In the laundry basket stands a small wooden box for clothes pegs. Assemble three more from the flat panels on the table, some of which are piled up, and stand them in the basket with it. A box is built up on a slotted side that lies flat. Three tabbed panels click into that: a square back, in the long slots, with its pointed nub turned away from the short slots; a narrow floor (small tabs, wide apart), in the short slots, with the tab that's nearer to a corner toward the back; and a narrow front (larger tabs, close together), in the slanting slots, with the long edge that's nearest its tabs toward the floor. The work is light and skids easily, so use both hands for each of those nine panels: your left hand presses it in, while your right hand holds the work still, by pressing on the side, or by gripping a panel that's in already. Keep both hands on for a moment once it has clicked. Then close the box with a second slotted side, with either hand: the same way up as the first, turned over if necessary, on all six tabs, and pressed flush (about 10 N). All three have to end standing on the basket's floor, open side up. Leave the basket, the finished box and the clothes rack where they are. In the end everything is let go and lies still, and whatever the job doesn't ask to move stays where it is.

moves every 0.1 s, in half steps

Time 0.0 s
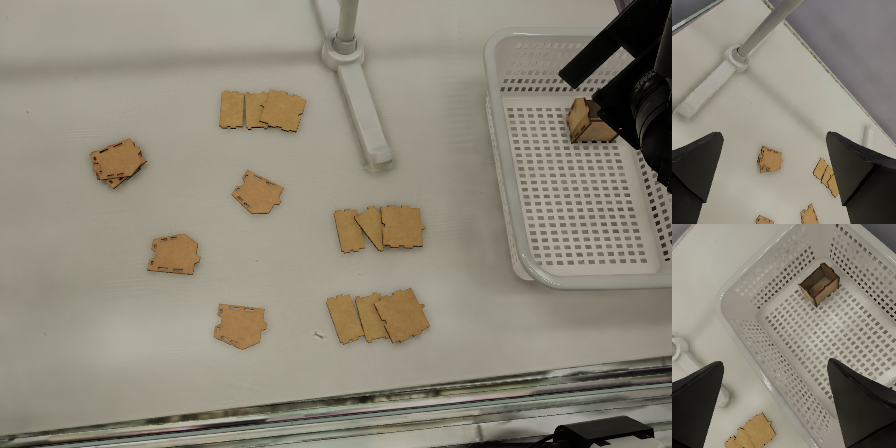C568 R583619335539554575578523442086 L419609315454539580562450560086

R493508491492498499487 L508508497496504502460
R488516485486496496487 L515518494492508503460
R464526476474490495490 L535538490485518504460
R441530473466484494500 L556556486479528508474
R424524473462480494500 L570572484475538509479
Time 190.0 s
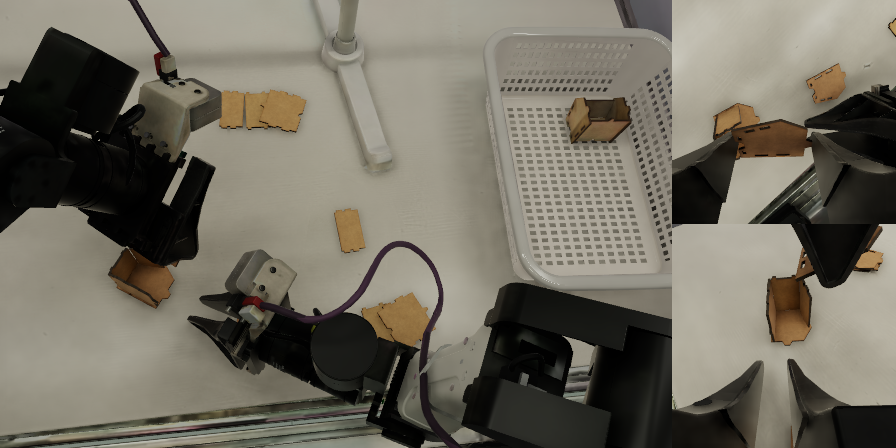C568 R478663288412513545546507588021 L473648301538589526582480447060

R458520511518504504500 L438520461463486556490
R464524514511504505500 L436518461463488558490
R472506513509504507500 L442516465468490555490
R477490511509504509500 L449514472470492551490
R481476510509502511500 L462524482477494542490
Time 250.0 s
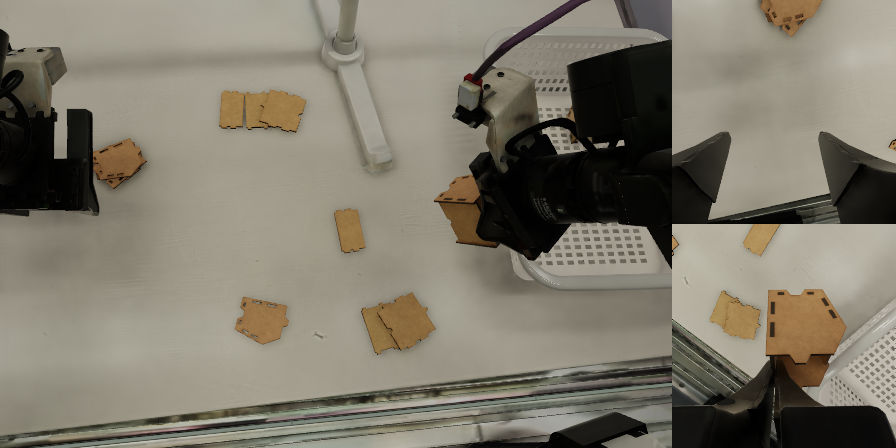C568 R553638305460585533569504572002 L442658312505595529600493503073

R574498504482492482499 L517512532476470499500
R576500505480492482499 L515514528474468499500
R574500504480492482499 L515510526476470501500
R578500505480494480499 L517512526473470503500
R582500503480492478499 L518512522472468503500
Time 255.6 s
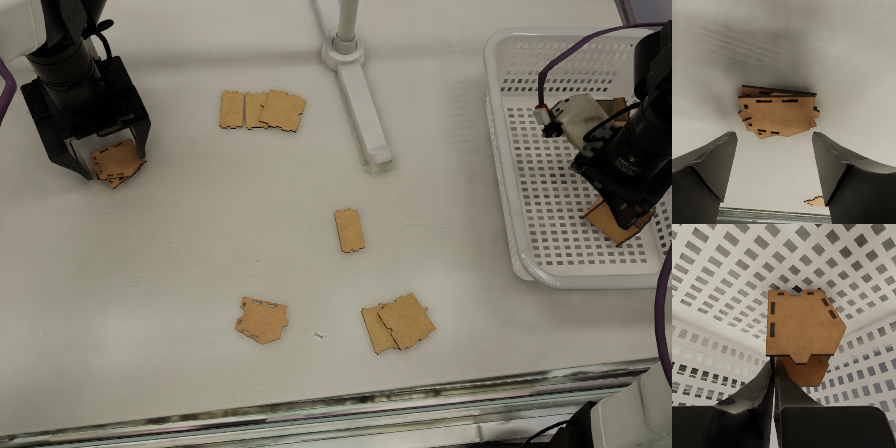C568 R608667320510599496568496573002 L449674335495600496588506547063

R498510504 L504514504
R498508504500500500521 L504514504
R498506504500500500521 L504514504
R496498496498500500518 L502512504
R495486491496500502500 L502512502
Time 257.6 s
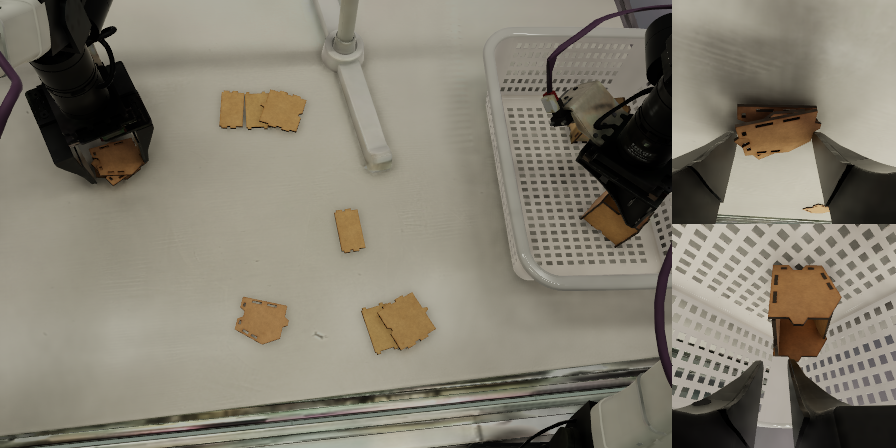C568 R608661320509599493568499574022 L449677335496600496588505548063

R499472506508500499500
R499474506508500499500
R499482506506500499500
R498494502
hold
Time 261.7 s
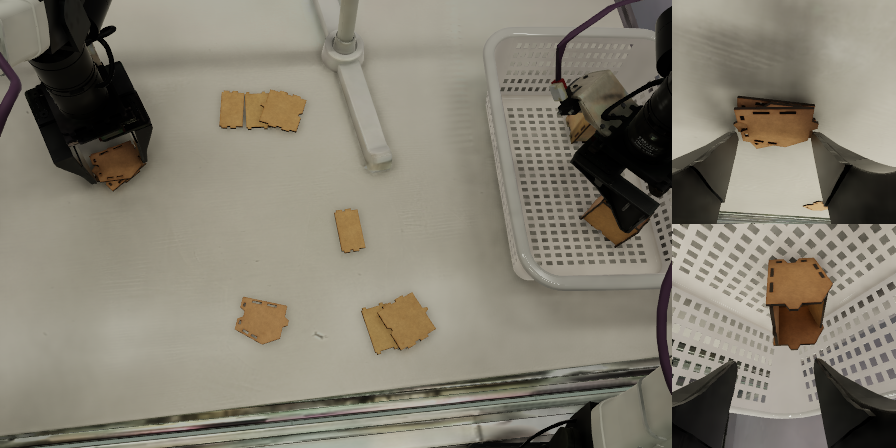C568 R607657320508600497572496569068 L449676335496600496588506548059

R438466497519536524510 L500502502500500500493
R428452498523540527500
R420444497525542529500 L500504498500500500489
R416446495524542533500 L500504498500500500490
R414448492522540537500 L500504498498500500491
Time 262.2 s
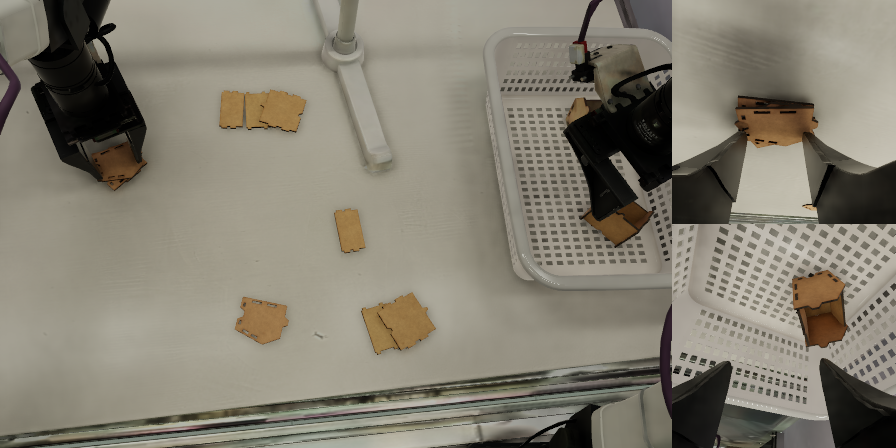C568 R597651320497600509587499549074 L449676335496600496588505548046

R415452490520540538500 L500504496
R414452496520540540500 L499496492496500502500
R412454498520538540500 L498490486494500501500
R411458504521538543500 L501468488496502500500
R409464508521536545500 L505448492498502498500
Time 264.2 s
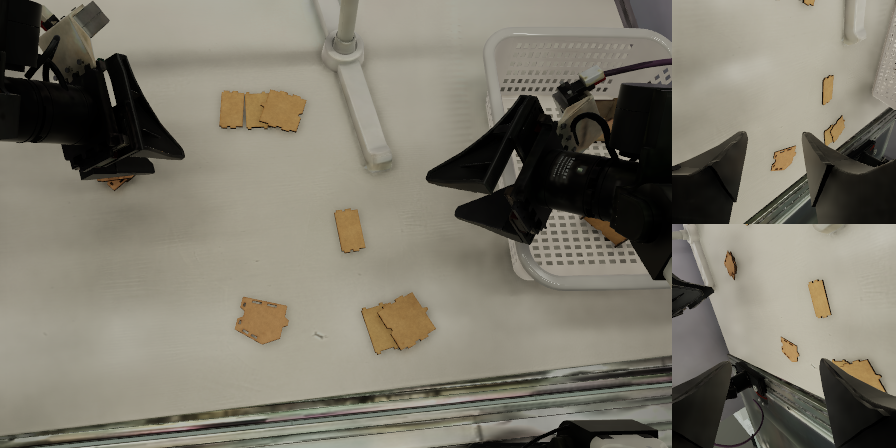C568 R542642316435560546559578481074 L469651325555574538579439505045

R413436502507500563500 L559456491552538464500
R416434499505496563500 L562454487554540464500
R416434495503492563500 L564454483556542466500
R416432493503488561500 L565454479556542468500
R419436491499484560500 L565454477558542470500
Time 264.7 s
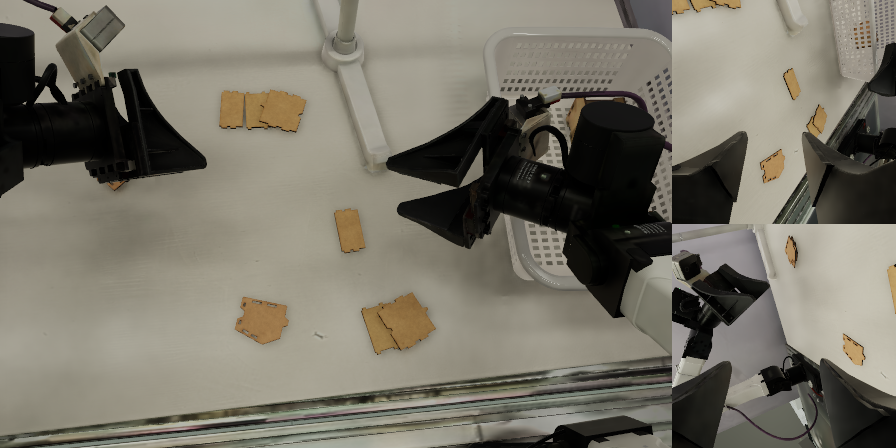C568 R528638315419539544531592475074 L477646321574552543565428475045

R419444485496480556500 L561454477557542472500
R422446481492476553500 L559454474559542472500
R428452480493474547500 L557454472559542474500
R434462479491472541500 L556456468559542476500
R450472478495476530500 L556458466559542478500
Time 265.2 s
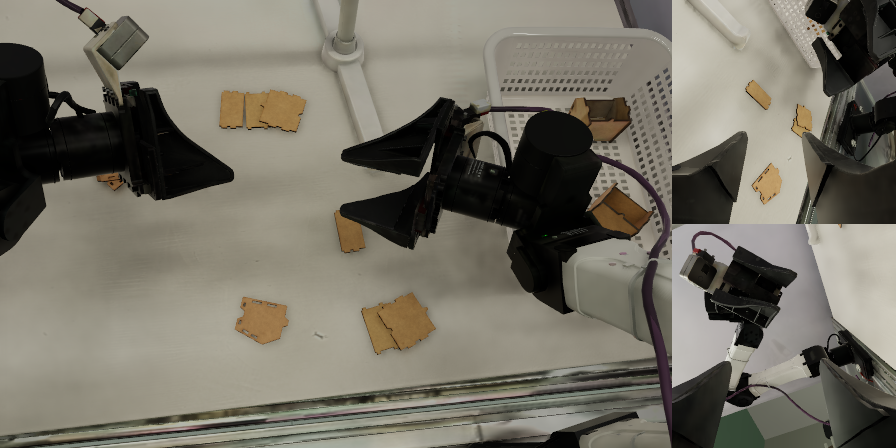C568 R514636314408523532510592462074 L486640317587530538548432444045

R462476478498480522500 L554462466559542478500
R476470481506486515500 L552470464558542482500
R486470484511488511500 L550480463554540484500
R491474487511490507500 L536492470542532489500
R493478487511492505500 L531496471537528492500
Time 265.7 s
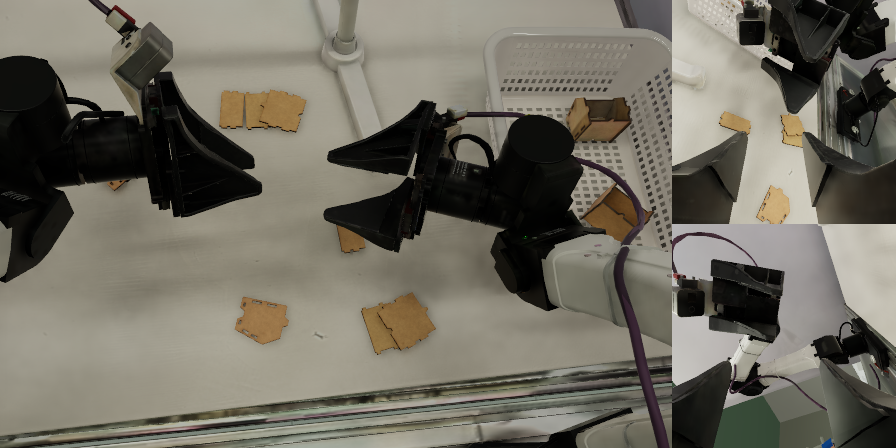C568 R511635313406519527506591459074 L494634313596511526528448419045

R493480489511492505500 L527500475533524494500
R493480489511492505500 L527504475531524495500
R493482489511492505500 L525510477525520497500
R495486491510494503500 L520512482521518496500
R496492496506498503500 L520510484518516498500
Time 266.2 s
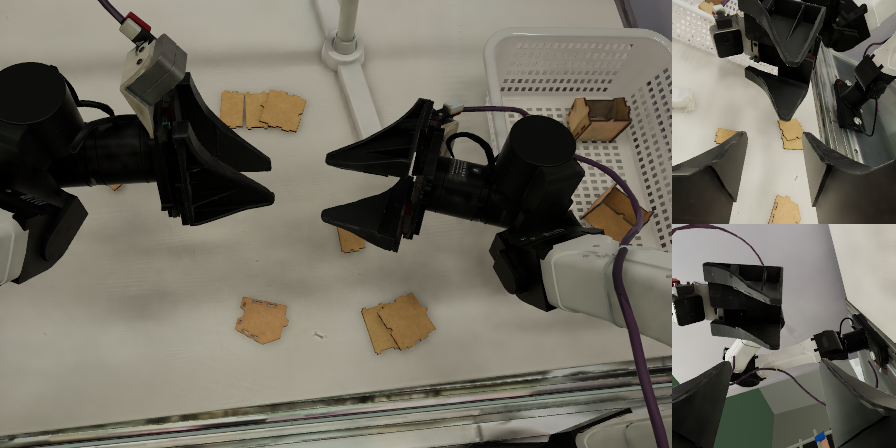C568 R511633311404516525506593463074 L498632310598505518518459410045

R498496500 L520512484516516498500
L520512486514514498500
L517510490514514498500
L515510492512512499500
L511508495510508499500
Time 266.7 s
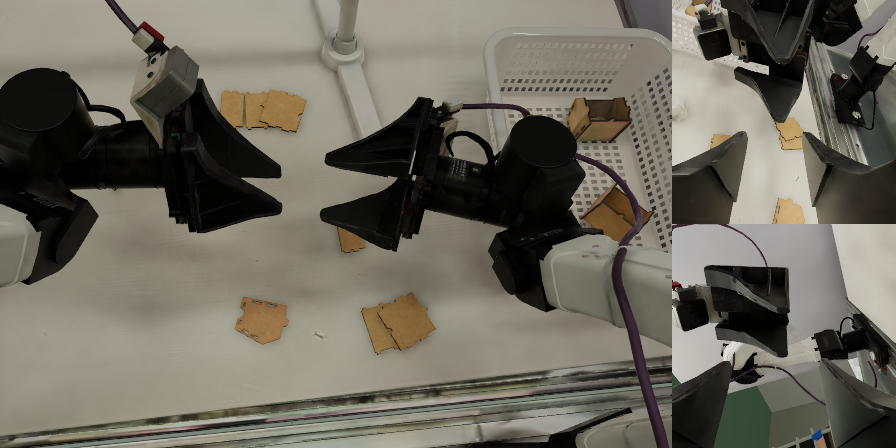C568 R510633311404515524505593464074 L500633308599504512513464408045

L510506497508506499500
L508506499506506499500
L508508499506506499500
L508508499506506499500
L508508501504506498500
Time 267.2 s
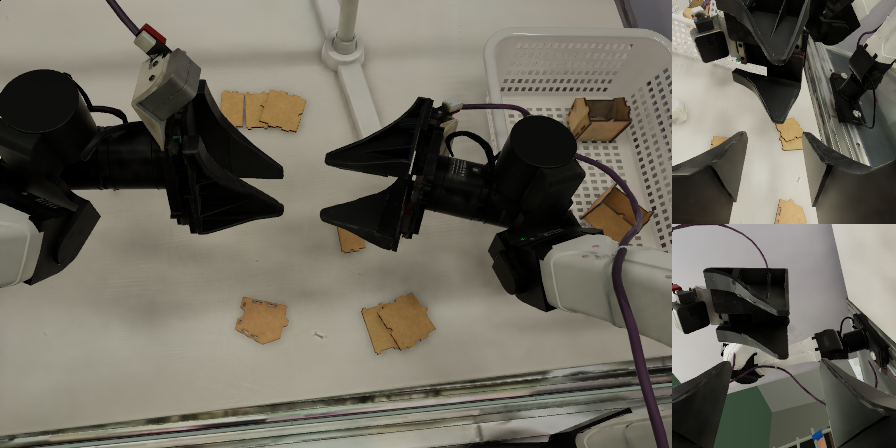C568 R510633311404515524505593464074 L500633308599503511512465407045

L506508501
hold
hold
L500496500
hold
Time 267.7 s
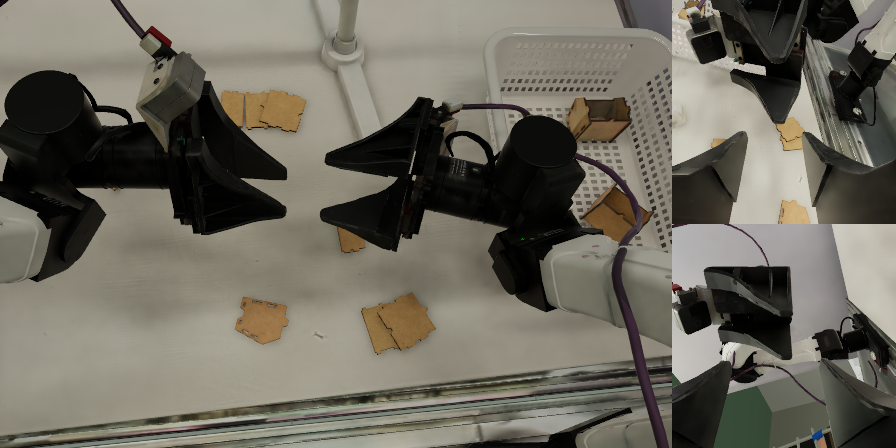C568 R510633311404515524505593464074 L501634308600502509509467406045

hold
hold
hold
L496506504492496503528
L493512505485492504528
L483522512473484507521
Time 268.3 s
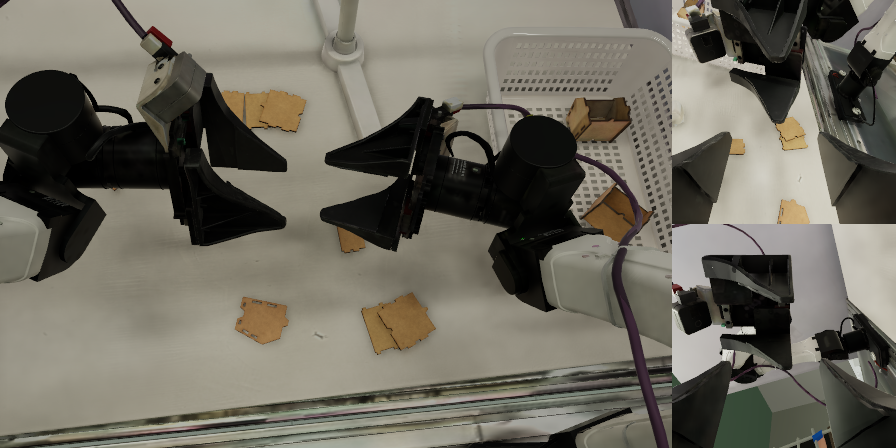C568 R510633311404515525505593464074 L501634308600503509510466407072

L472530517461476510500
L459536522450470513500
L449540522446464514500
L441542522442462516500
L440548515440462517500
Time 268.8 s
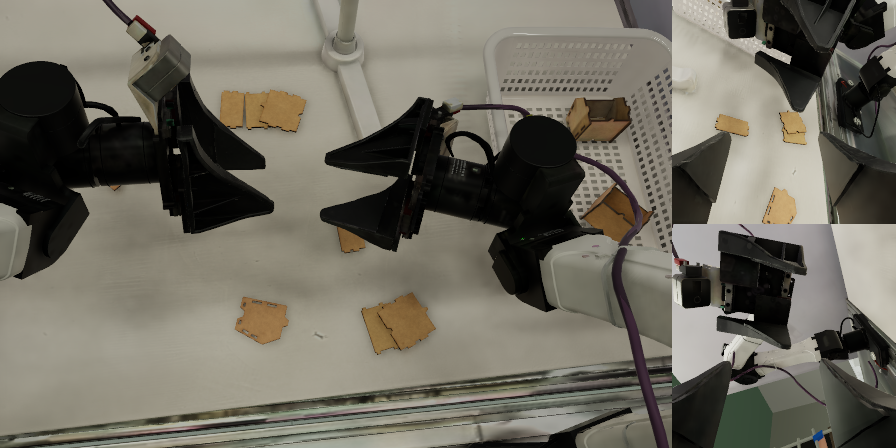C568 R510633311404515525505593464074 L496637312597512522525448418073

L440554513437462519500
L438558511437460521500
L438556511437460523500
L438550513439460523500
L438542515443460524500
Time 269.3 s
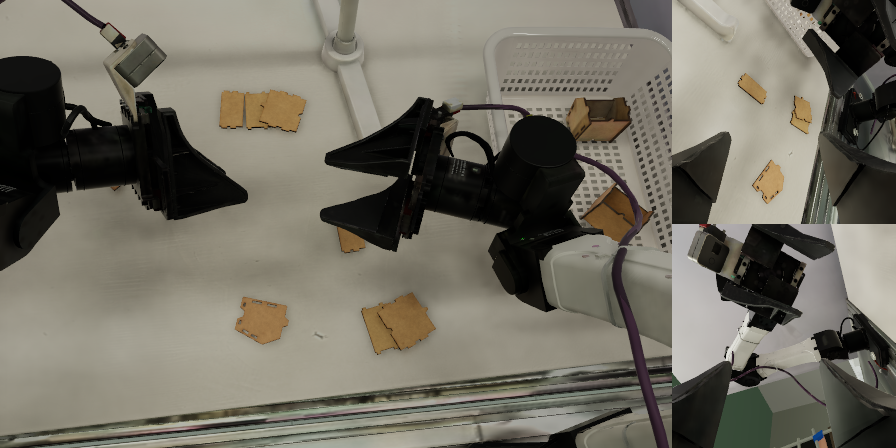C568 R510633311404515525505593464074 L487644315588532534547431445073

L440536517447460524500
L438536515447460526500
L436536513447462528500
L434536511449462528500
L435538509448462530500
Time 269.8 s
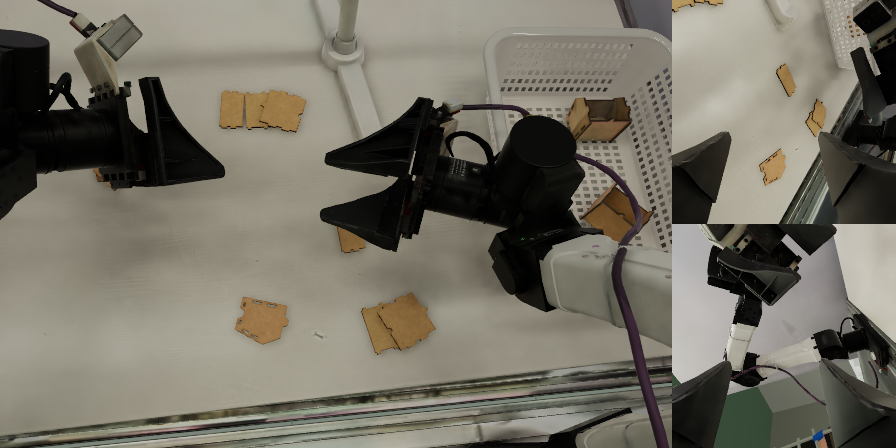C568 R510633311404515525505593464074 L479647321574553540565429473073

L435546505446462532500
L433552503444462534500
L431554502444462536500
L430552500444462536500
L430550498445464538500
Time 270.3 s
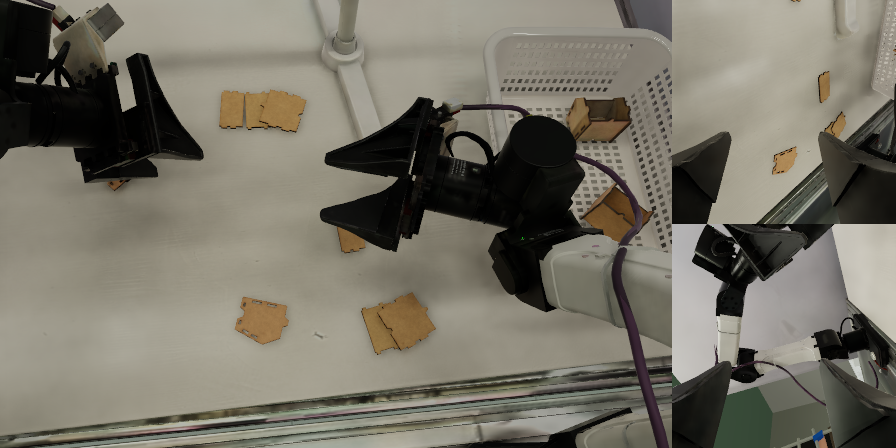C568 R510633311404515525505593464074 L471652326555575536580440503073

L428546496447464540500
L428546494447466542500
L426544492447466542500
L425542490449468545500
L423540485448468547500
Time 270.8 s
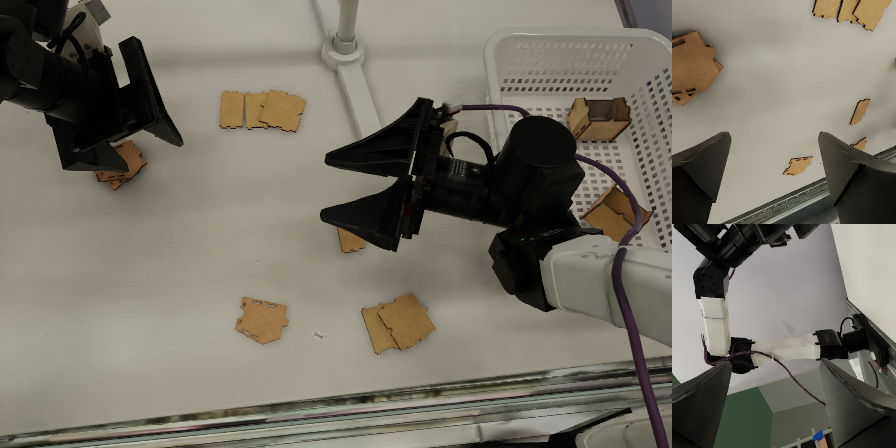C568 R510633311404515525505593464074 L463658331531592524589463527073

L422538481448470549500
L422534481448472549500
L429536486454474547500
L435534489459478542500
L447526484468482533500
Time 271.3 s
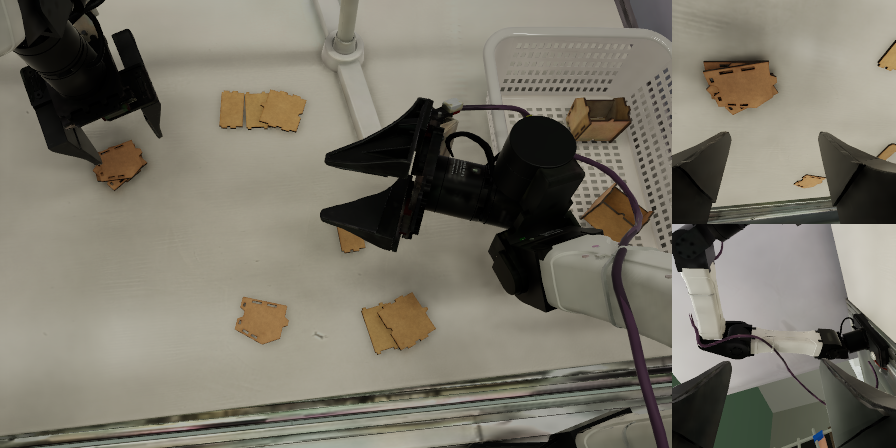C568 R510633311404515525505593464074 L454664337507600507590491542073

L458524481475486525500
L468522478480488518500
L474522481484490514500
L477522485487490513500
L479518486487492511500
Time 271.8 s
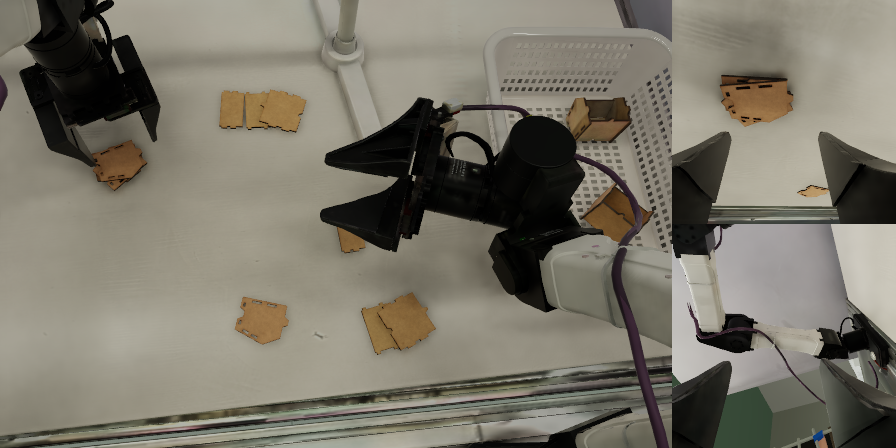C568 R510633311404515525505593464074 L452668338500600502589499545073

L480516484489492509500
L480518480489492509500
L481520476487492509500
L483520476487492509500
L481520474487492507500
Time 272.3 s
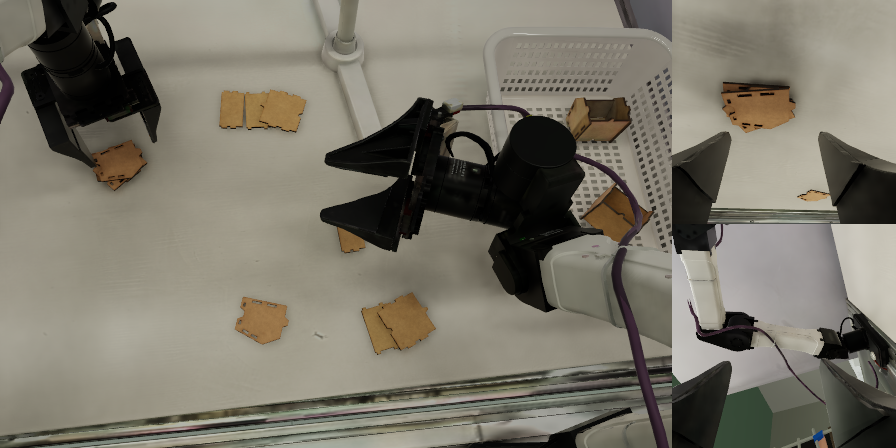C568 R510633311404515525505593464074 L452670338499600501589501545073

L483516476487494507500
L481512476489494507500
L483512476489494507500
L483512476489494507500
L485510476489494505500
L489510477489496505500
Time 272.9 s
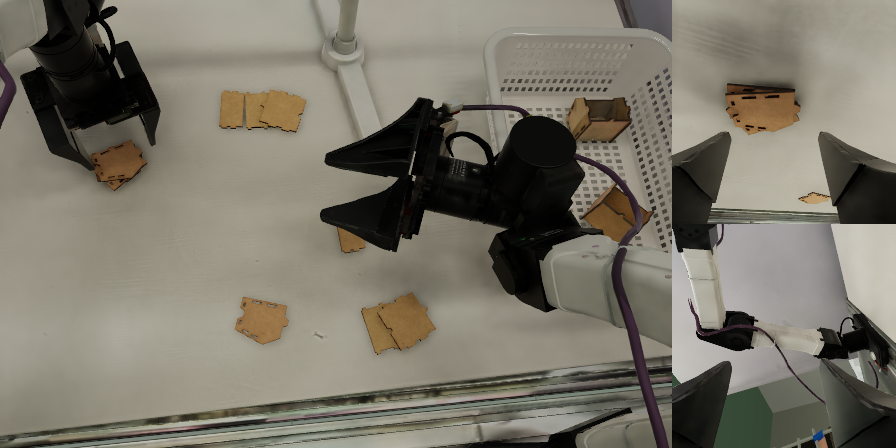C568 R510633311404515525505593464074 L451671338497600500589502546073

L490508481492496503500
L493504487494498501500
L495502491
hold
hold
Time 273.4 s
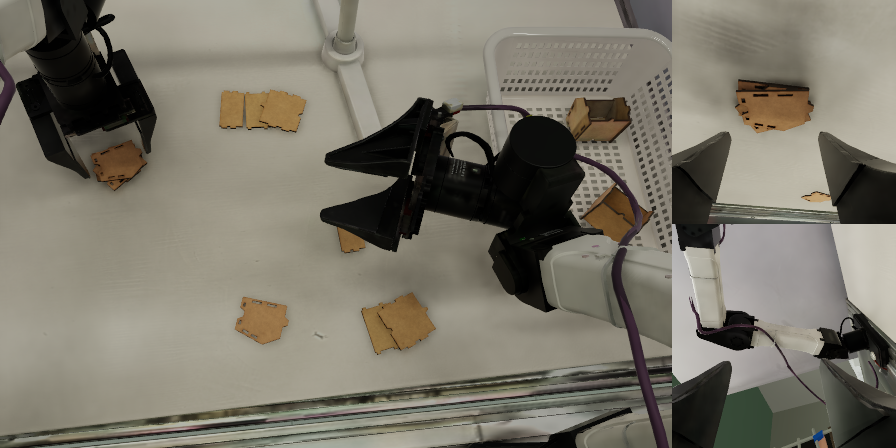C568 R510633311404515525505593464074 L450672335496600496588505547073

hold
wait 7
L502498504500500500491
L500500504500500500491
L499502508502500500493
L498504514
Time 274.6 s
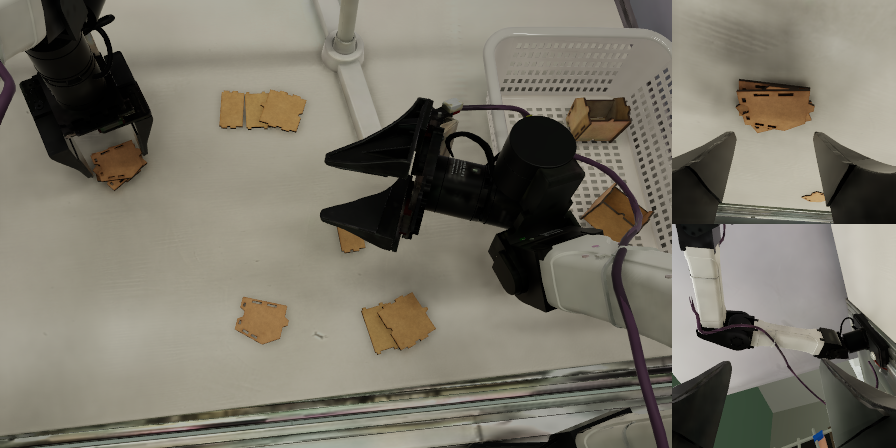C568 R510633311404515525505593464074 L450672335496600496588506547065

L496508520
L495512524
L495510528
L496506532506502499500
L499502528508502499500
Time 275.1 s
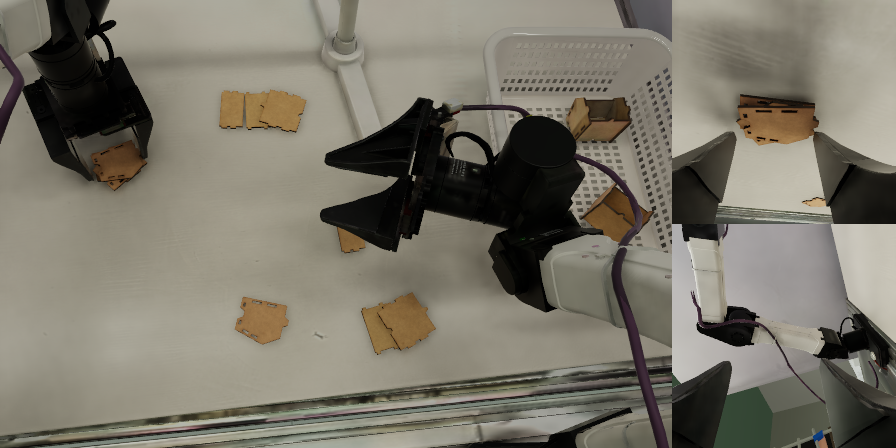C568 R510633311404515525505593464074 L449675336495600493587507548065

L499504526508502499500
L501504524508502499500
L501508524508502499500
L500508522506502499500
L500506520506502499500
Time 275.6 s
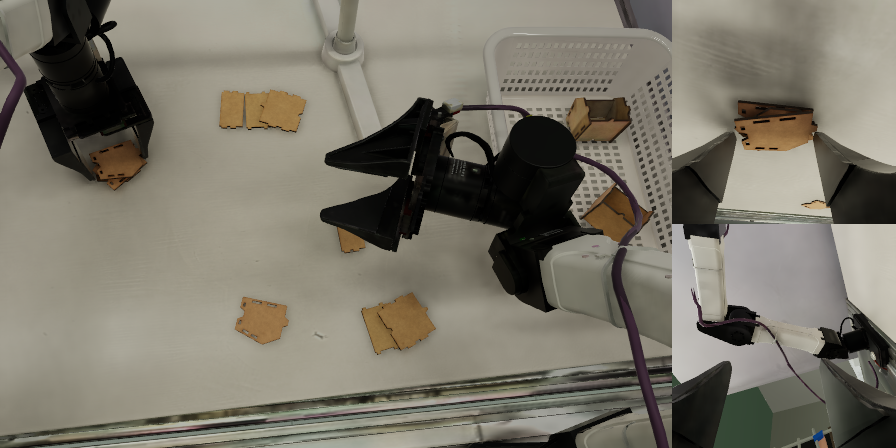C568 R510633311404515525505593464074 L449676336496600493587507548065

L500504520506502499500
L500502520506502501500
L500502520506502501500
L500502520506502501500
L500502518506502499500
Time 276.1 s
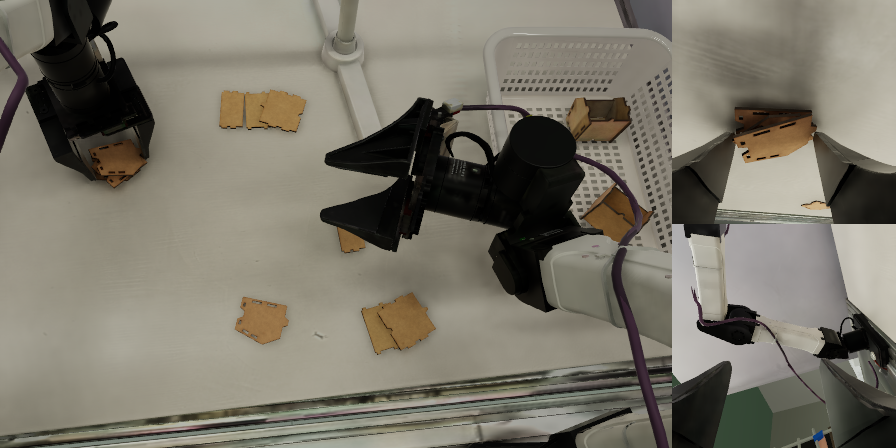C568 R510633311404515525505593464074 L449677336496600493588507548065

L498500516506502499500
L498500514506500501500
L499500512
L501500508
L500498504
